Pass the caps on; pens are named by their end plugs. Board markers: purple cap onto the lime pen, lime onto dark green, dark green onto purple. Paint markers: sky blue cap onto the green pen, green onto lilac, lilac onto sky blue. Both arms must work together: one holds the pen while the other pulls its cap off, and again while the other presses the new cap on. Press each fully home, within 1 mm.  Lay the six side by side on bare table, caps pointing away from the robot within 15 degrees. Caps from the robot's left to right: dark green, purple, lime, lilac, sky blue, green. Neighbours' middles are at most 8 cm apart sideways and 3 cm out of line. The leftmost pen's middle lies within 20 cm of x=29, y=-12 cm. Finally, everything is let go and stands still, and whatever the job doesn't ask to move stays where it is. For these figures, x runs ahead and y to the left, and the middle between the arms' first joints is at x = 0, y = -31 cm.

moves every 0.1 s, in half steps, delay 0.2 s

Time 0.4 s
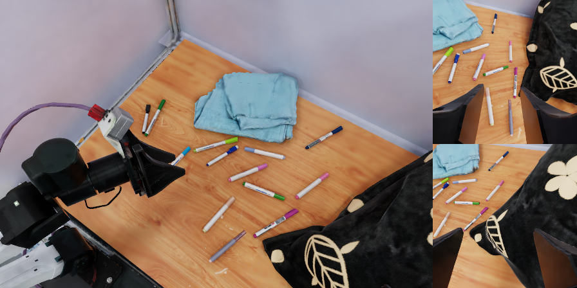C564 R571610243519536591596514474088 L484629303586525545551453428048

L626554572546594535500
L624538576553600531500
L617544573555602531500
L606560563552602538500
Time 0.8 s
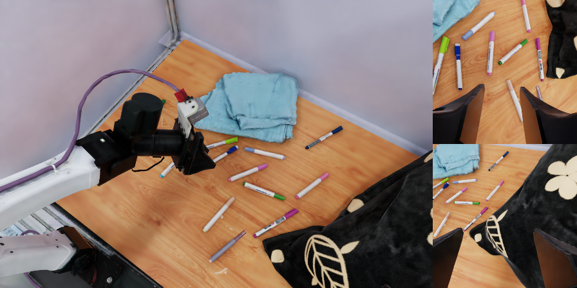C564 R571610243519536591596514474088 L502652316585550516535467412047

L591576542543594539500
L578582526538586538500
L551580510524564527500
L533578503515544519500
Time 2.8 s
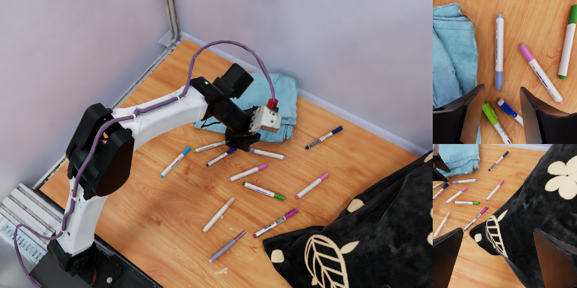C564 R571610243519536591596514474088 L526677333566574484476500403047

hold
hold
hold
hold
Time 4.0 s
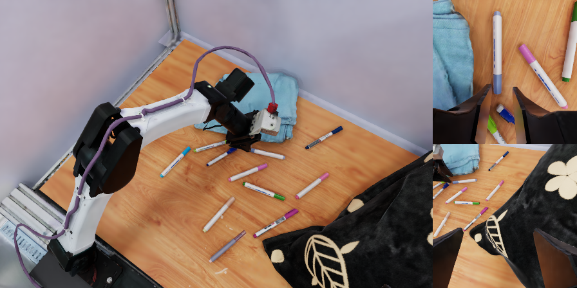C564 R571610243519536591596514474088 L527683333565573481474498403029

L495540508
L492532505
L490530504
L489528502
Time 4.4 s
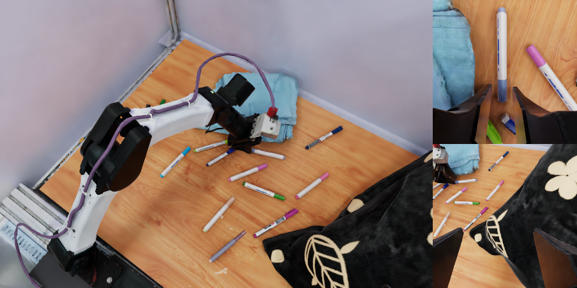C564 R571610243519536591596514474088 L528688334566573482473500404029

L489526502
L489524502
L488524503
L488522503
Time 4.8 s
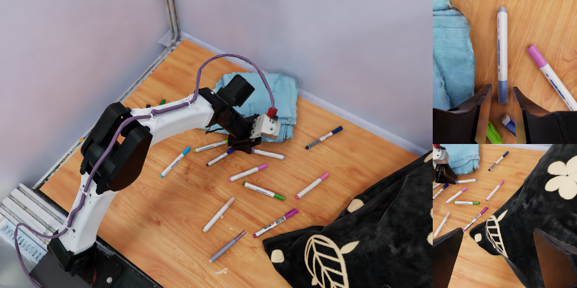C564 R571610243519536591596514474088 L528688334566573482473500404029

L490516504
L495508503
L494508502
L494508502
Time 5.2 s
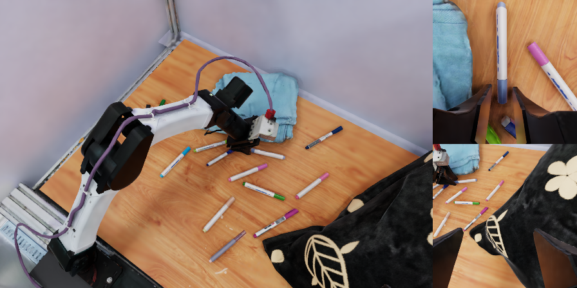C564 R571610243519536591596514474088 L528690334567572481473500404029

L494508502
L494508502
L494508502
L494508502
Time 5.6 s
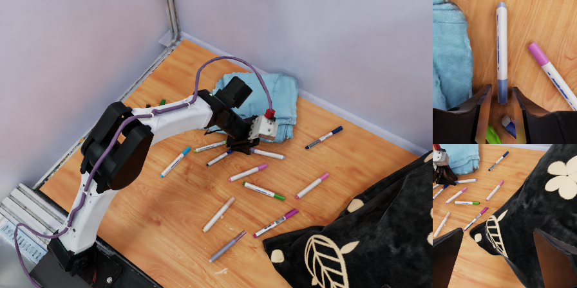C564 R571610243519536591596514474088 L528690334567572481473500404029

L496508500
L494508502
L494508502
L496508500501498502472
L496508500501498502472
L493506497498498504481
L493500497499498506490
L493502497499498506490
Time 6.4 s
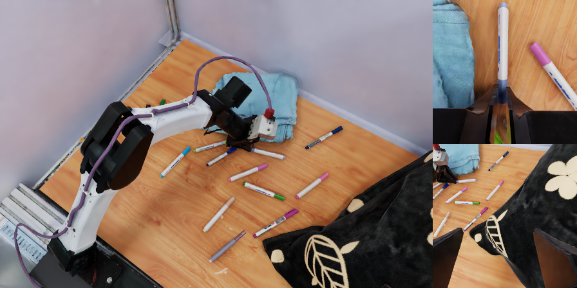C564 R571610243519536591596514474088 L528690335568571481473501404011

L493502497499498506490
R484510505497494495460 L493496497
R469520510494488487460 L493488497
R429550526487472473460 L493478497
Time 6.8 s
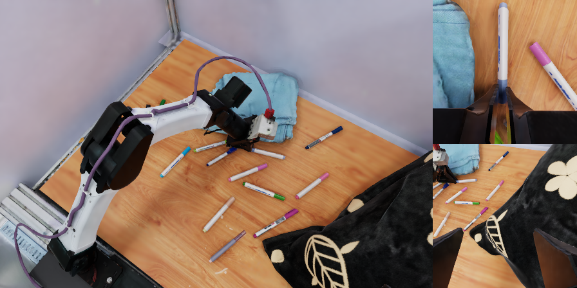C564 R571610243519536591596514474084 L528690335568571481473501404011

R395572540480460458486 L493468497
R375582546481452443490 L493458497
R378580551484454434500 L494448499
R388578554491458430500 L496426498
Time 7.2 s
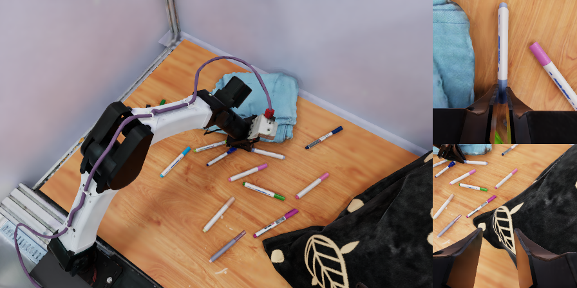C564 R557620248505544590600504493038 L528690335567571482473500404011

R392576561497460428500 L499402498
R392580568502460428500 L498380482499504498490
R387578569507458429500 L499360468498510494490
R391564567513458435500 L486358421493524493490
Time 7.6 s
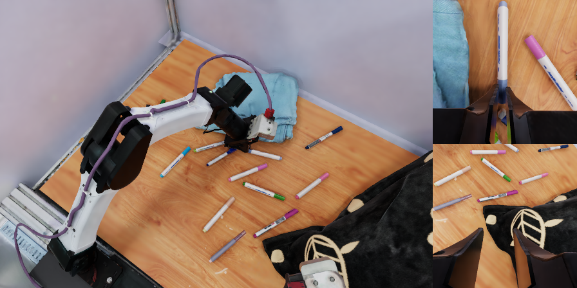C564 R533635253491553584593475526037 L525689334563575480474496403011

R394548565519458441500 L477356382489536493490
R411528558522464453500 L468360345483546492490
R425520550520470461500 L461376312475554494490
R448508538518480472500 L457394293468556499490
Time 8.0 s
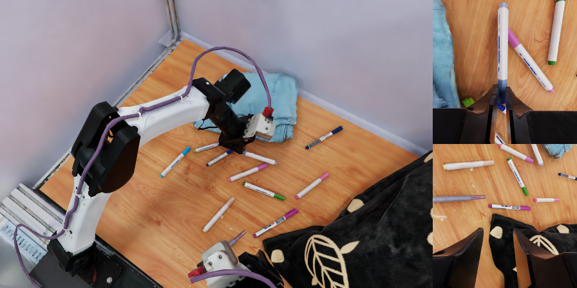C564 R515651261488560579570449549037 L520680327557577473469490406011

R462498529516486480500 L453404295467556500490
R478488521514492489500 L453408314468550501490
R488484515513496494500 L454408330471544499490
R493484511511498498500 L463410355475536497490
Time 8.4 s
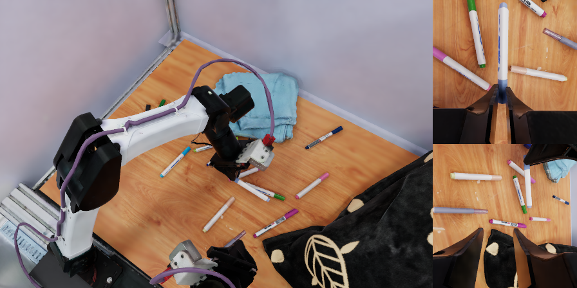C564 R507656265487559580556438555037 L513673302544576452448478418011

R494486509509500499500 L468414374476530496490
R494490506506500498500 L478420402481522493490
R495492503 L485428424483516492490
R497494502 L492434443486510490490
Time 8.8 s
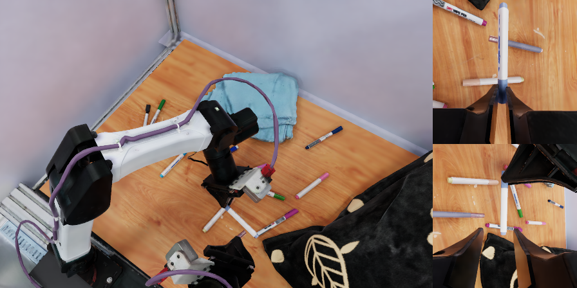C564 R506655267486557581554436554037 L506668285530573439436468430011

R496496500 L498438456488506489490
L501438461490504488490
L503440463490504488490
L505438464490504488490
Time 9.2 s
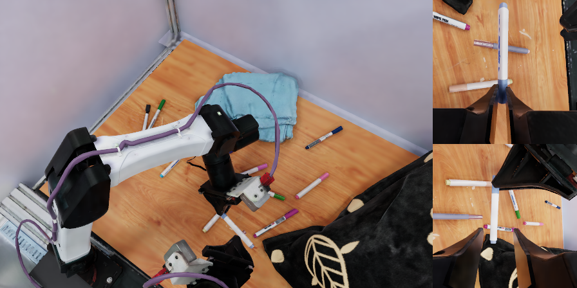C564 R505654267486555582554434553037 L504667281526572436434465434011

L505438464490504488490
L506444468491502486490
L508454479495502489490
L509474492497500492490
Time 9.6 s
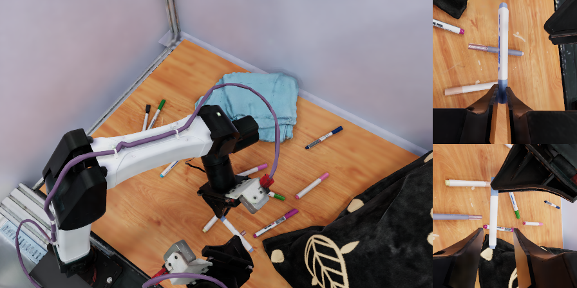C564 R505654267487555583554434553037 L504664279526570434433464436011

L507492500
L508504505
L506508506
L504510507
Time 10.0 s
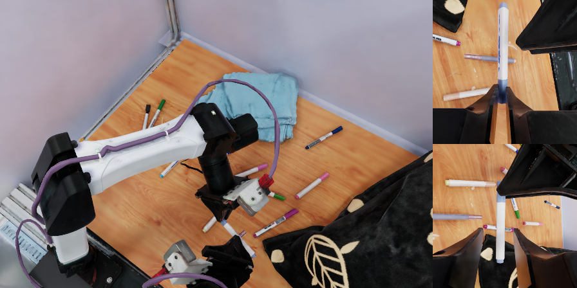C564 R505654267487555583554434553037 L504658276529567432431466437011

L503510505
L503510505
L502510503
L500512504
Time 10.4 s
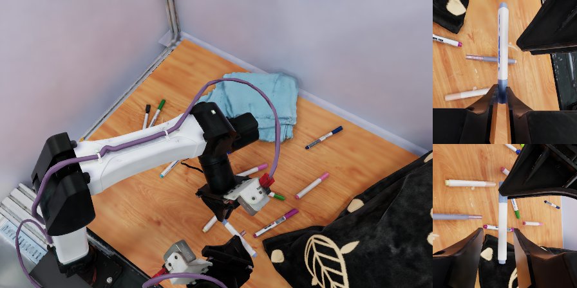C564 R505654267487555583554434553037 L505658276530567432430467436011

L499508503
L499506503
L499502503
hold
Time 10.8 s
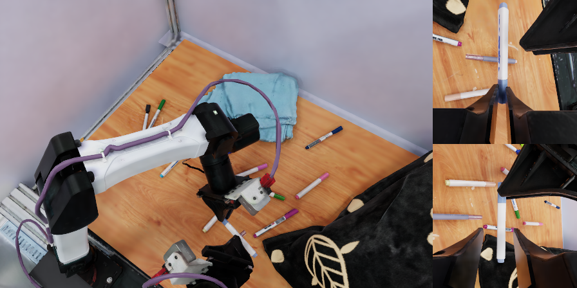C564 R505654267487555583554434553037 L505659276529567432431465437011

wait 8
R505508511501502502500
R511516521
R519528530501504502500
R526534538
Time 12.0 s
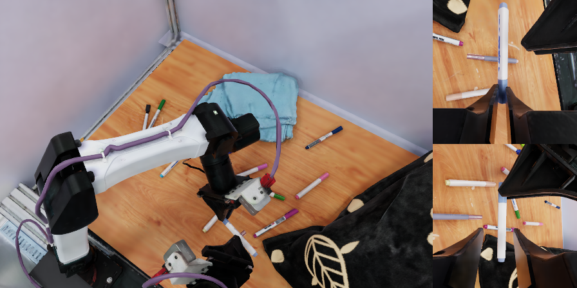C564 R505655267487555582553434553037 L505659277529568432431466436011

R528530532505504504500
R522522527505502504500
R509508518506500506500
R502496515506498506500
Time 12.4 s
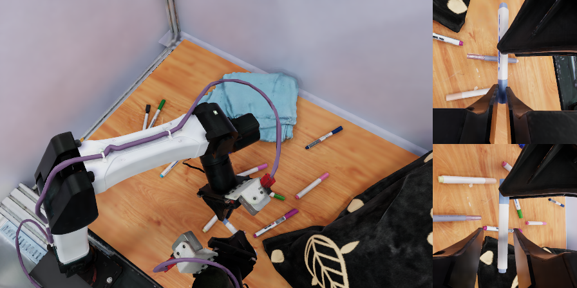C564 R509661271489557581554435553037 L505659277529568432431466436011

R502494511506500506500
R505496508
R507498507
R507500507
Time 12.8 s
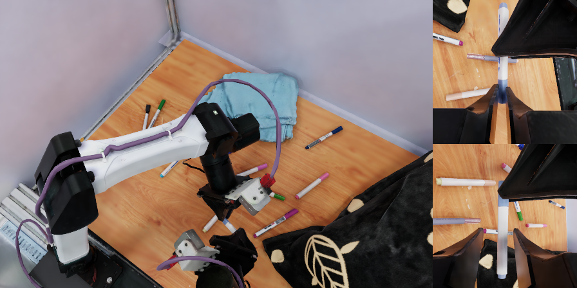C564 R509661272488556582554435553037 L505659277529568432431466436011

R506500506
R505498504
hold
hold
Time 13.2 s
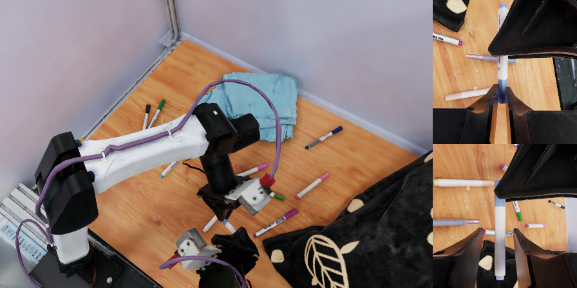C564 R509661272488555583555435552037 L505659277529568432431466436011

hold
hold
R499500498499500498464
R499500498499500498464
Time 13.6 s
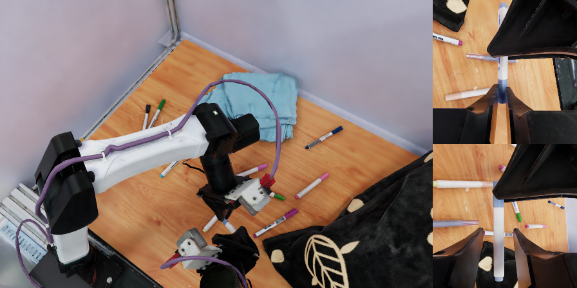C564 R509661273487554583556435551037 L505659277529568432431466436011

R499498498500500500476
R502498499500500500490
R502500499500500500490
R502500499500500500490
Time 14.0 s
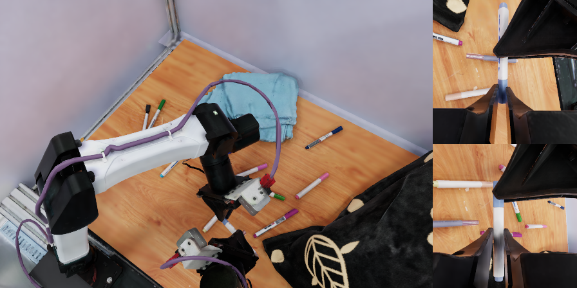C564 R509661273487554583556435551012 L505659277529568432431466436011

R504500495 L498500504
R506500491 L495500508
R512500485 L490500514
R518500479 L486500516
R524500471 L479500523
R531502466 L472502534
R546490468497504495490 L458506553
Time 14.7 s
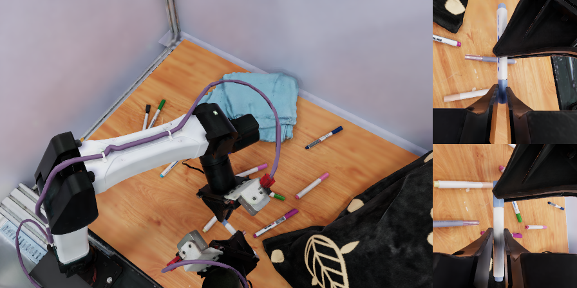C564 R509661272485553584556434551012 L505659276529566431431465437011

R561482469494506494490 L446510572508498502490
R567482472492508491490 L442520572517484504490
R573486473491512489490 L436534567523470507490
R543486485496506493490 L450532518523450502490
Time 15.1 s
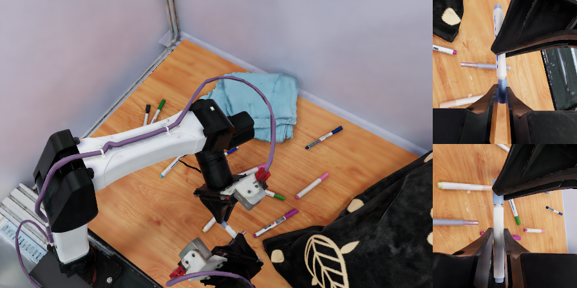C564 R512658270482551584555435552012 L503657278532561428431463438011

R517498489496502493490 L475520487525432494490
R505504492495500496490 L491518486529414489490
R502500496 L508520497530402484490
R502498496 L517524504529396486490
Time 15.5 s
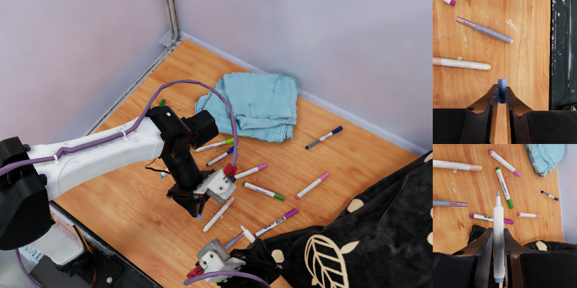C564 R519656268487554583556434551012 L489664279543570443450465421011

R502496499 L521524510526390488490
R500494500 L521518515524386489490
R500494500 L516516518524382489490
R499492503 L509514518525378491490
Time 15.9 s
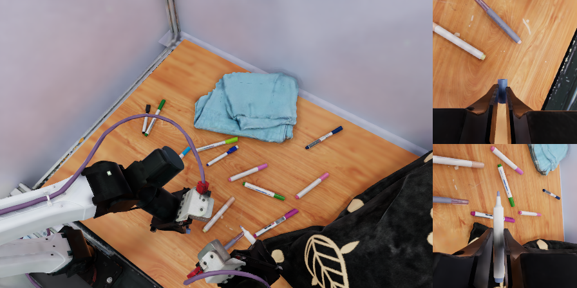C564 R519657267488555583555435552012 L484670273561575476488479403011

R499490503 L501514521525376494490
R499490503 L495514522526374496490
R499490503 L488514526526374496490
R499490503 L483514530526384496490
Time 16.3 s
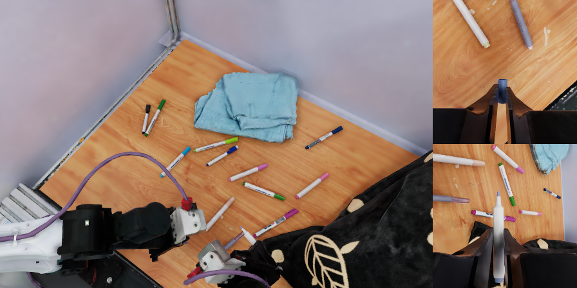C564 R519657267488556582555435552012 L482675268562577513531490405011

R498492504 L480512532526394496490
R499494503 L494510532523416488490
R499496503 L507516526520436483490
L511528524515458483490
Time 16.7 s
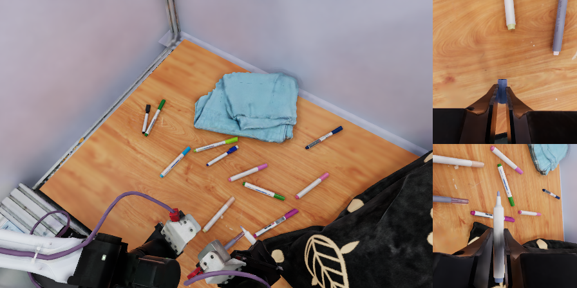C564 R519656267487555583555435552012 L477682268543578545569503428011

L513534520512472485490
L515530516510484486490
L519522514510490486490
L524510511510494486490
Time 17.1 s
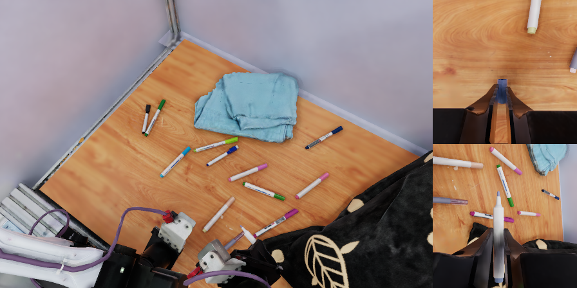C564 R519656267487555583555435552012 L476688270534576555582505443011

L524506511511494488490
L519502512511496491490
L512502511510496494490
L508502509510496496490
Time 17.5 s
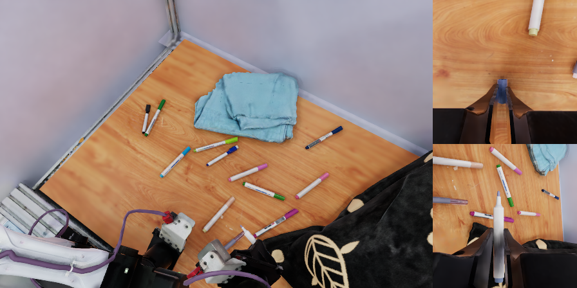C564 R519656267487555583556435551012 L477690270536574556583502445011

L505502508508496497490
L505502508509498499490
L505502508509498499490
L503502508509498499490
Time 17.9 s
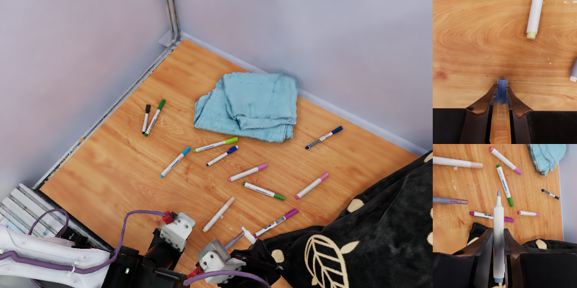C564 R519656267488555583556435551012 L478690270537574557584501445011

L500502504
hold
hold
hold
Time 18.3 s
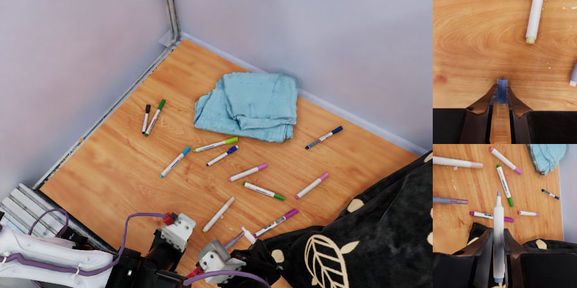C564 R519656267488555583556435551012 L479690271537571560584502446011

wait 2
L497500499498500501514
L497500499498500501514
L497500499498500501513
hold
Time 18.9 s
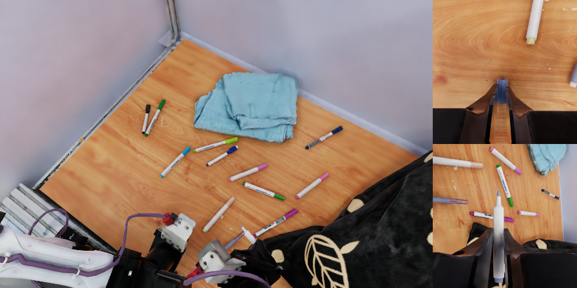C564 R519656267488555583556435551012 L479690272537571561584502446017

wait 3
R504504500499508503490 L503492498498500497500
R508506502500516507490 L508486497497500492500
R520512502496540517490 L514476496494500487500
R528518503495558527490 L520466494495500482500
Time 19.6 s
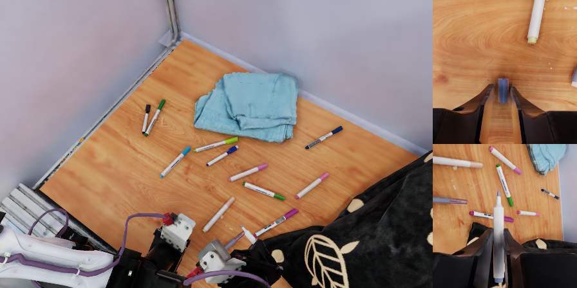C564 R520656267488554583556434551012 L478690271536571560584503446024

R537524503494578535490 L521452496495500482500
R542532495491586539490 L518446498498500485500
R542538492492594540490 L513422509500500488507
R540540492492596540490 L515398519500500493507
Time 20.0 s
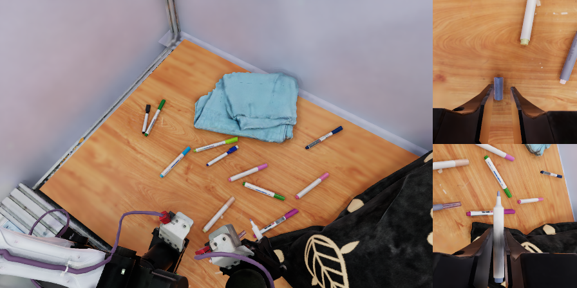C564 R524656269504554584574442534012 L479686271541570558584496446024

R535542495497600540490 L512396564501502494521
R531542497500600540490 L502412608503506501517
R524540504505602537490 L484446650506512510513
R518538505506604536490 L485462659507522515500
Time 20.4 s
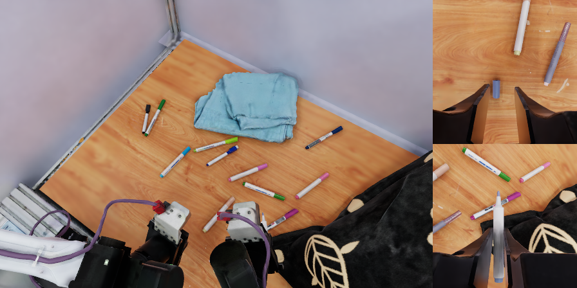C564 R526659272527559577591459500012 L480675275543570558585490449039

R507536512511604533490 L496480659509532514500
R505538511515604531490 L509490660509540511500
R504536507514600526490 L524498650510544505500
R505534504514596522490 L535498646513542499500
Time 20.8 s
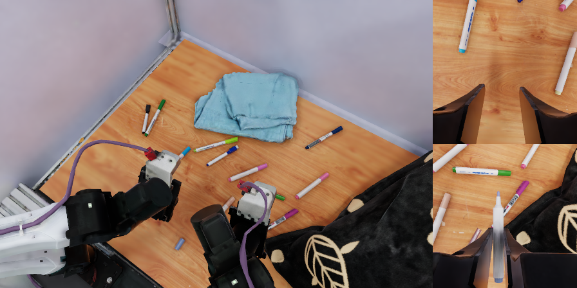C564 R524663279545563563588480457012 L471673301532575558589498454046

R509536499510586515490 L548494624518538491500
R514538496506576510490 L551494610522532486500
R523566492501556502490 L549486585523526483500
R530592495495538496490 L544480574524520482500
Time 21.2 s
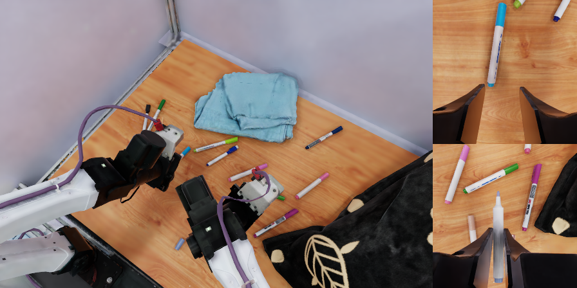C564 R519667287558566548564500423012 L468682318531581550584502446046

R533602489492522491490 L542466559523514483500
R530600488491514489490 L537460548524510485500
R523584483494508490490 L532462539519508488500
R520574480494506490490 L530464536519506488500
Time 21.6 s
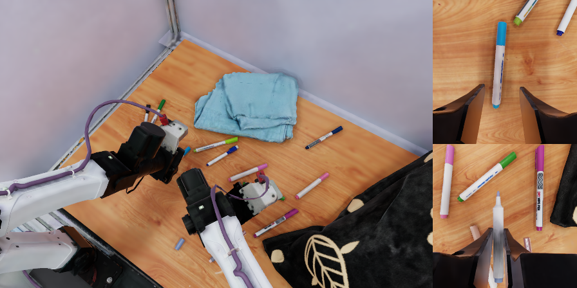C564 R520678290563568538549503413012 L470684323536579550581501441046

R519560478492504491490 L526466533517506489500
R521550477491502489490 L526466533517506489500
R522540474491502489490 L524470530514506491500
R524536471490502488490 L519474526512504493500
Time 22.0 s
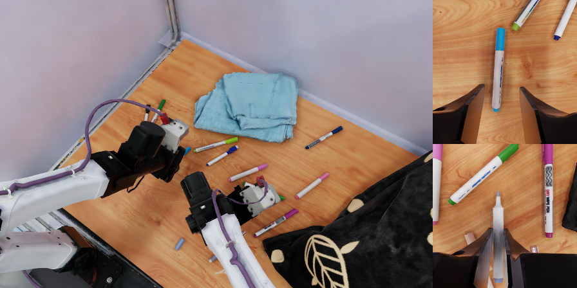C564 R520686291563568538547505412012 L471683324538577551580501440046

R523532469488502489490 L512480519508502495500
R525528468487502487490 L504494507
R525528468487502487490
R526528467485502488490 L498504497
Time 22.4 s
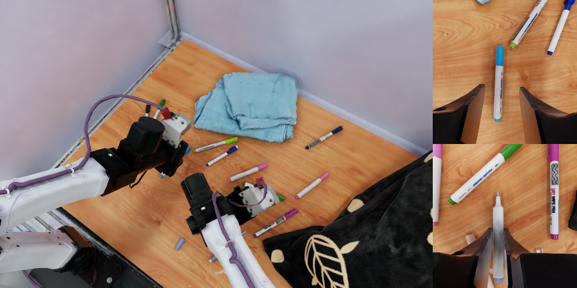C564 R520688291563567539547507412012 L474680328542572555578502438046

R525526465484502486490 L497504495
R525526465484502486490 L497504495
R523524469487502487490 L498504497
R520514476489502490490 L498504497
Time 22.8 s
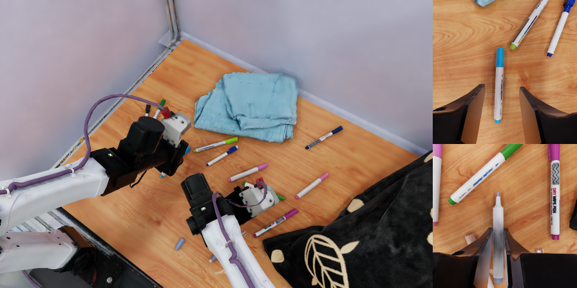C564 R520689291563567539547506412012 L474679328542572555578502438046

R515506483493502493490 L498504497
R509506485493500497490 L498504497
R504506491 L498504497
R500506493 L498504497
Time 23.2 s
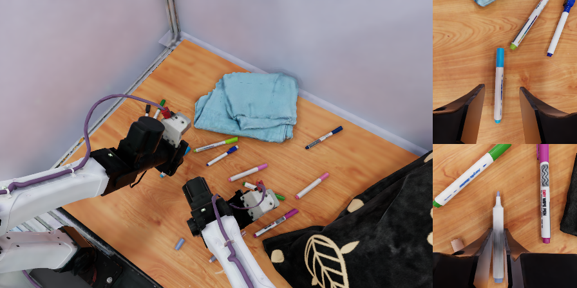C564 R522690289566566536547501412012 L474679328542572555578502438046

R498506494 L498504497
R497506495 L498504497
R497506495 L498504497
R497506495 L498504497
R497504495
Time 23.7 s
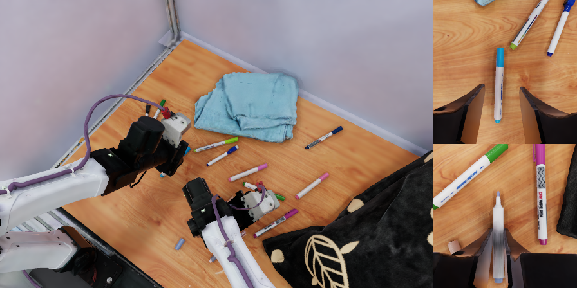C564 R523690288567565536547500412012 L474679328542572555578502438046

R497506495
R497506495
R497506495
R497506495
R497504495497500502514
R497506495497500502514
R494506494497500502513
R495504496
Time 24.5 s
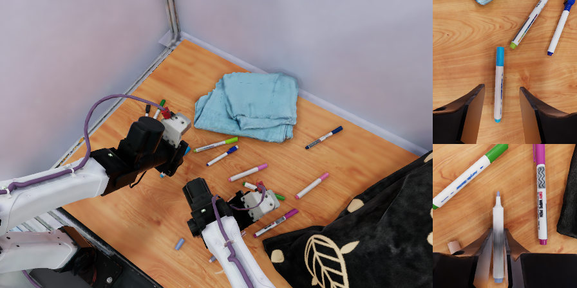C564 R523690288567565536547500412017 L474680328542572555578502438046

R497506495
R497504495
R497504495
R495504496 L496514500498502501482
R498504497 L491526501498504501482
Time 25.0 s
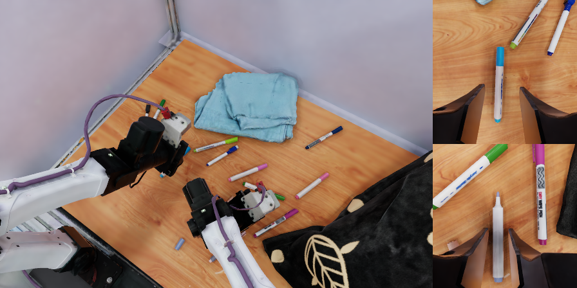C564 R523690288568564536547500412024 L474680328542572555578502438046

R498504497 L491542501498506501486
R498504497 L490550504501508497500
R496504498 L500540507504510495500
R497504499 L509526511508510495500
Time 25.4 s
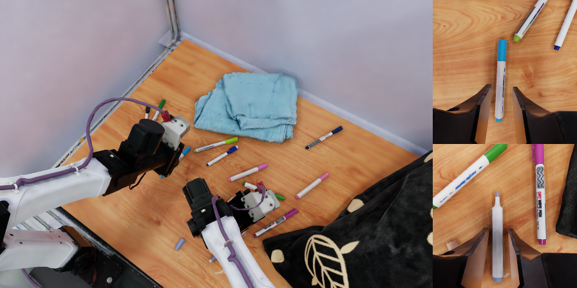C564 R523690288568565536547500412024 L472685327540575553579502438029

R497504499 L516508514510508494500
L516502514510508494500
L510504508507506496500
L507504503505506497500
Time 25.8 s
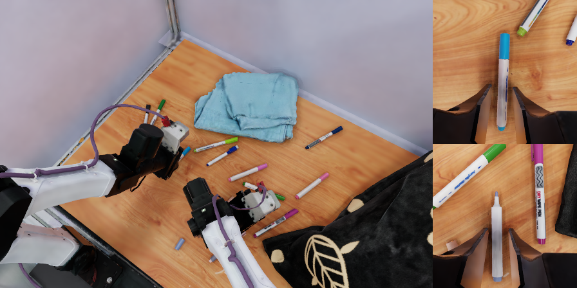C564 R523690288567565535546500411025 L471690328541575552578501437029

L504504500503506498500
L502504496502506499500
L502504496500506500500
L502504496501506502500
